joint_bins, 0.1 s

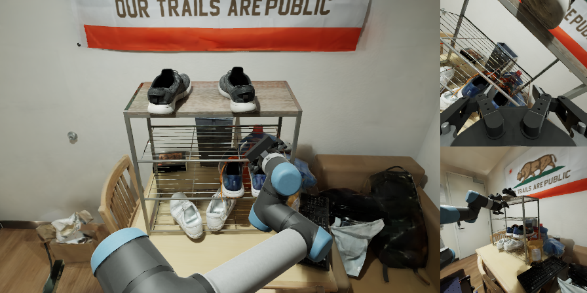R joints -231 -101 113 -162 -38 -65, 558 -171 522, 95 7 -31, 26 -74 62, 71. Camera -298 -15 1090, 84 -1 -54, -1 -100 0

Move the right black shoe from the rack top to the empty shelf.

129 131 105 162 125 99 186
